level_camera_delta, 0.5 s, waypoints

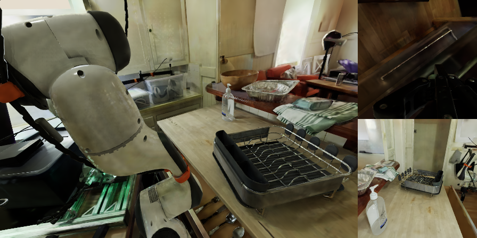R -84 644 338, -6 84 53, 0 -53 85, 0. Camera 514, -5 43 90, 99 11 0

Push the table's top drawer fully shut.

R587499544513505485500
